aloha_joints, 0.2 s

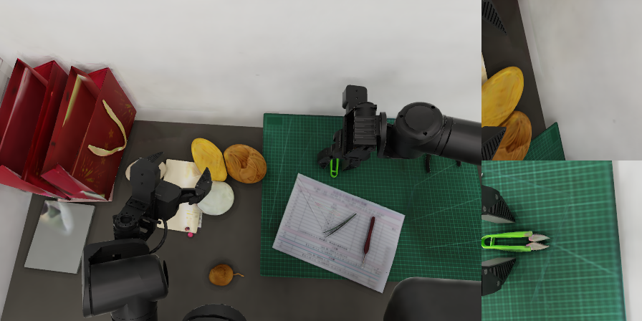R joints -81 -28 101 -92 -160 16 -70, 417 -43 10, 0 0 -100, -6 -100 0, 48. L joints 30 17 38 -150 14 63 -38, 371 342 116, 78 -23 -59, -28 -96 0, 108. Camera 131 207 856, 32 1 -95, 5 -100 1
[0.523, 0.302, 0.669, -2.617, 0.252, 1.108, -0.667, 1.00, -1.408, -0.487, 1.767, -1.604, -2.789, 0.271, -1.221, 0.44]

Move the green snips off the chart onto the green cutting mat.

[0.523, 0.302, 0.669, -2.617, 0.252, 1.108, -0.667, 1.00, -1.407, -0.489, 1.766, -1.604, -2.788, 0.273, -1.220, 0.05]
